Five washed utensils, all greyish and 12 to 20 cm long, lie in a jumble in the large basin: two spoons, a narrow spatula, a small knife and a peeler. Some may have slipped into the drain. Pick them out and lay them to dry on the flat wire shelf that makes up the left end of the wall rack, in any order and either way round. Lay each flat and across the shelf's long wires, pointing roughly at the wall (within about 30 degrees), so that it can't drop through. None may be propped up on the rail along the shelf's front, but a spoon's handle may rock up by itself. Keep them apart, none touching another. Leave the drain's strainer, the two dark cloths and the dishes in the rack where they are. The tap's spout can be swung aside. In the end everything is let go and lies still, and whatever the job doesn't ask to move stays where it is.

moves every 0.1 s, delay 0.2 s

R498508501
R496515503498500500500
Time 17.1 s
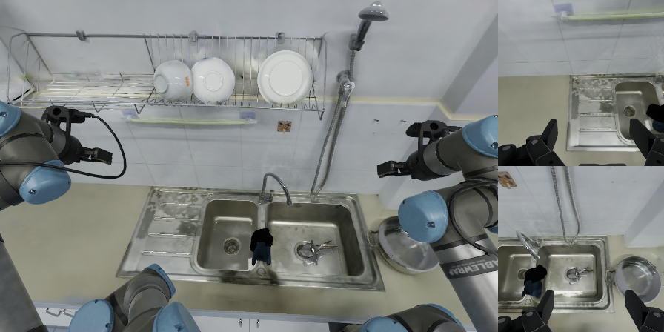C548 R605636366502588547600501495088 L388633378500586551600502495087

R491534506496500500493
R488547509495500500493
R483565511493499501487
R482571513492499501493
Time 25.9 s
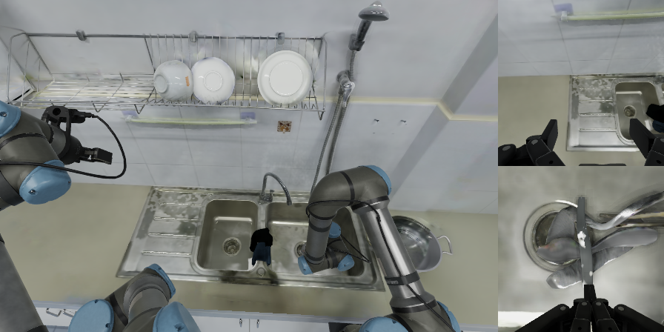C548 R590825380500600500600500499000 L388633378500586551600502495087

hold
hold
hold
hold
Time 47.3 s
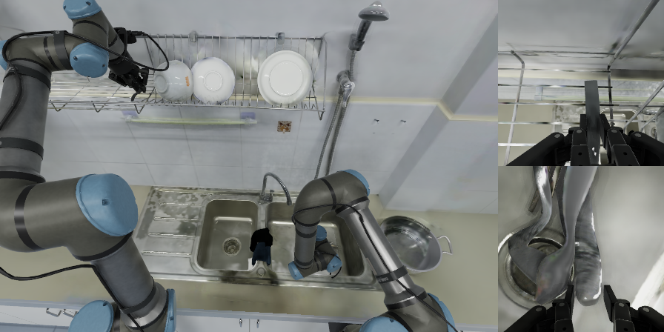C548 R578836379502600495535495406041 L405619451507593537600493498019

R500500500500500500460 L500500500500500500512
R500500500500500500470
R500500501500500500470
R500500500500500500470 L499500500
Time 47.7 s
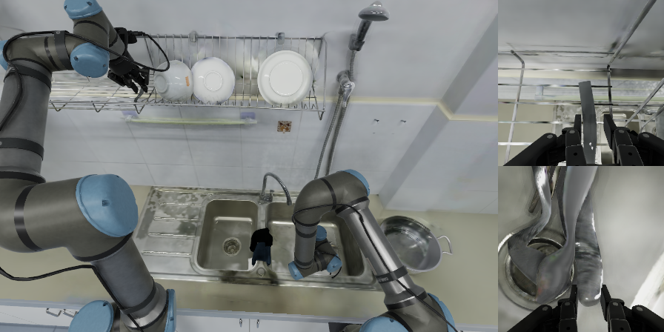C548 R578836379502600495535495406031 L405619451507593537600494498031

R499497500 L499497500
R500494500 L499493500
R500487501 L499484501
R499483501 L498477501
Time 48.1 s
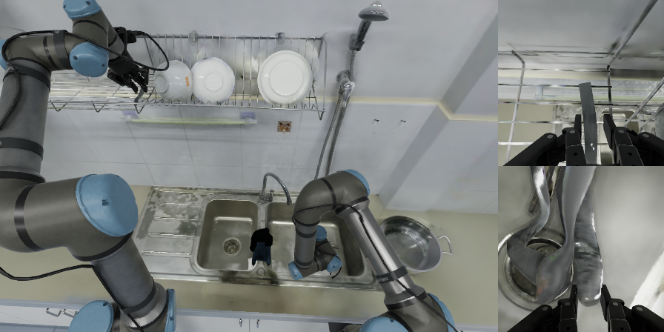C548 R578835379502600495535495406031 L405618451507593537600493498031

R499480501 L498472501
R500480501 L497471500
R500486501 L499482500
R500493501 L499492500
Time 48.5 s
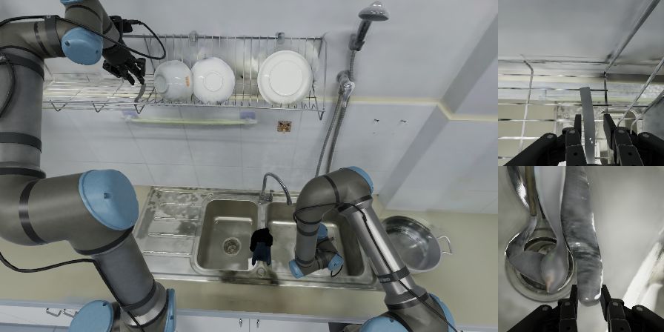C548 R578830379502600495535495406031 L404611451507593537600493498031

hold
hold
hold
R500494500 L499497497
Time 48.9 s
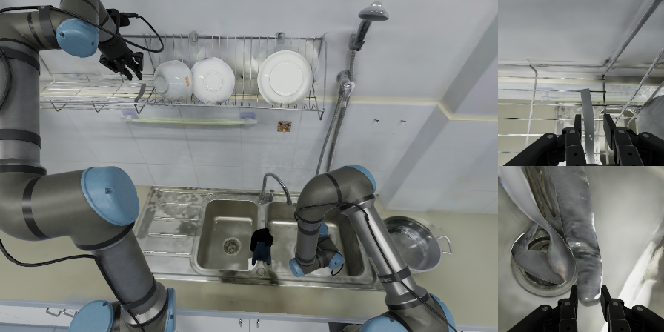C548 R578827379502600495535495406031 L404606451507593537600493498031

R500489500 L498494493
R500473500 L495488480
R500461500 L494484469499500500500
R499443501 L493484451498501499505
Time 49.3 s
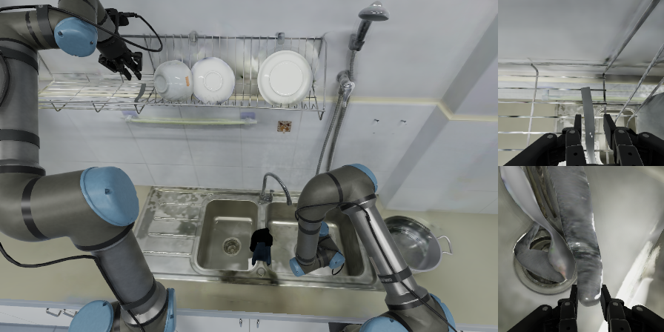C548 R578824379502600495535495406031 L404605449507593537600493498031

R499434501501499501490 L494486441497501498505
R499425501 L495490429496501497509
R499423500501498502490 L497491426496501497500
R500421501502498503490 L502497426495502496507
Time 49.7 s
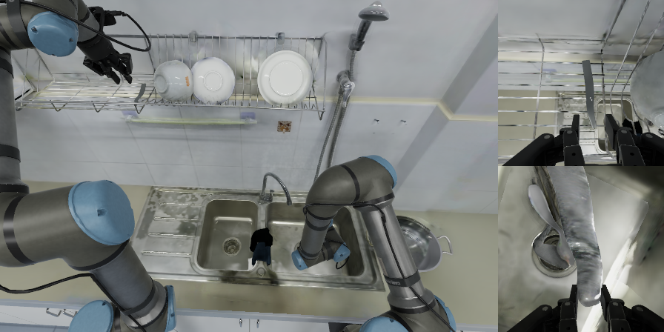C548 R578804379502600496536495407031 L402600431509594534600491497036

R501420501503498504490 L507501430494502495500
R502420501505499507490 L520512438492502494500
R503421501506499509490 L530520444491502494500
R505420501507498511490 L543530451490503493500
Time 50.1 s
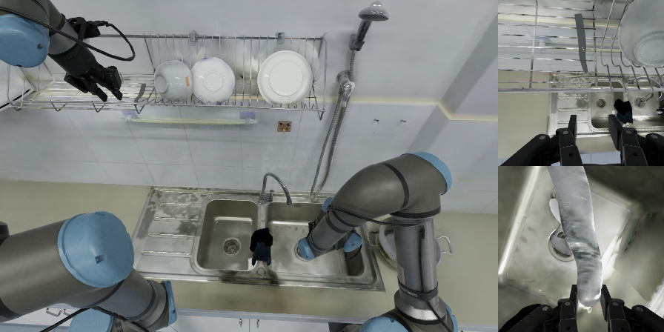C548 R578779379498600498538498407031 L403599408514595529599487496043

R505420502508498512490 L548534454489503492500
R503421502509498513490 L552538457489504492500
R501423502509499514490 L552539457489504492500
R487429502510498515490 L552541461489504492500
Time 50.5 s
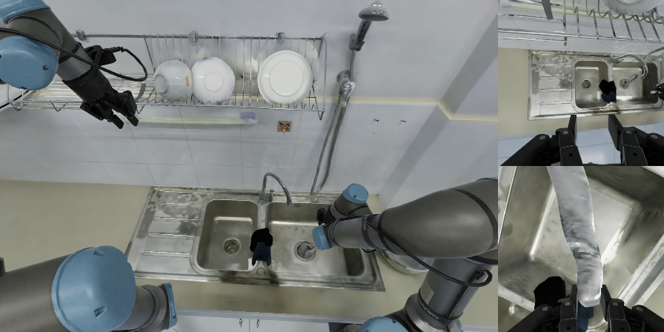C548 R579749380485599505539511409031 L417608390523596517597477495043

R475433503511499516490 L553543464488503492500
R454442503513499518490 L553546471488503492500
R443447504513500520490 L554548475489503492500
R434452503514499521490 L554551478489503492500
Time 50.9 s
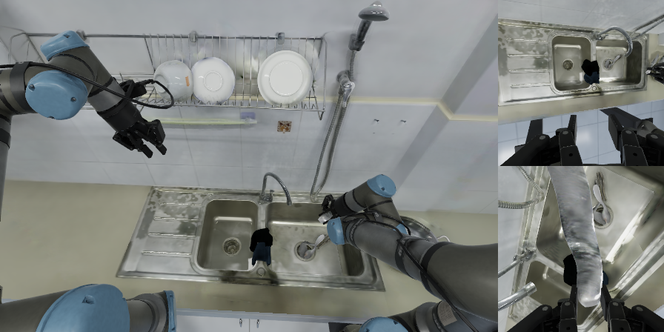C548 R573720381464591518536532412031 L439625374535594500593465495043

R433452503514499521490 L554552478489503492500
R432453502514499521490 L549547481490503493500
R432453503514499521490 L543542484491503494500
R431458501515500522490 L531529489494502496500
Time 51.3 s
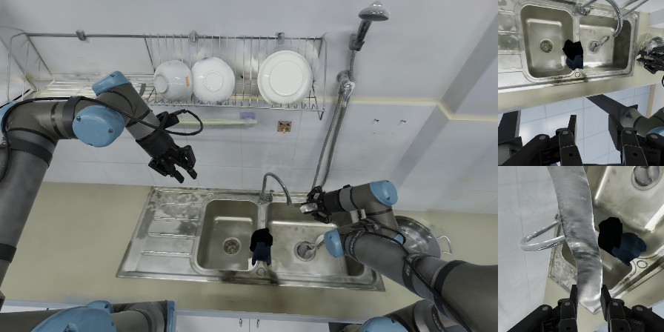C548 R550701382441574533525555420031 L458643367544588486589455497043

R430462500516500523490 L521521492496501497500
R429474497516500524490 L509509497
R453486498510500516490 L504504498
R451492496511500518490
